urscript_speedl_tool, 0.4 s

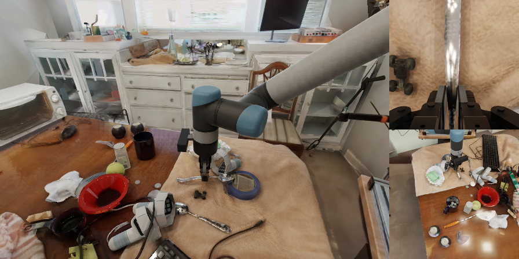R 29 463 466, 1 100 0, 9 0 100, 9. Camera 511, -1 52 86, 100 1 0

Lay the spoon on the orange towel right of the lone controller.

speedl(in_tool([-0.061, 0.076, -0.180, 0.00, 0.00, 0.00]), a=5)
rq_move(254)
